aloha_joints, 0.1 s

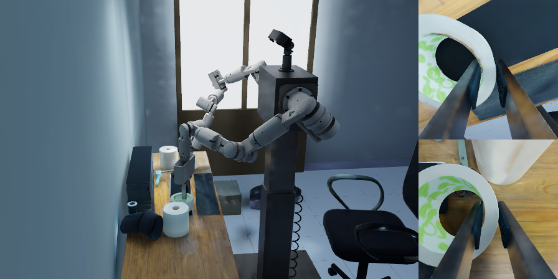R joints -35 44 10 -112 36 74 70, 423 -375 58, 46 -1 -89, 0 -100 1, 17. L joints -133 -115 147 -49 -23 93 -34, 459 67 56, 1 0 -100, -42 -91 0, 17. Camera 523 1713 928, -10 -93 -34, -99 11 0
[-2.319, -2.015, 2.568, -0.863, -0.409, 1.618, -0.598, 0.18, -0.613, 0.763, 0.172, -1.948, 0.627, 1.284, 1.216, 0.18]

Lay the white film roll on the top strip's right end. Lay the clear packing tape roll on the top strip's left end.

[-2.359, -2.017, 2.656, -0.761, -0.503, 1.526, -0.609, 0.00, -0.575, 0.955, 0.165, -1.812, 0.620, 1.334, 1.239, 0.00]
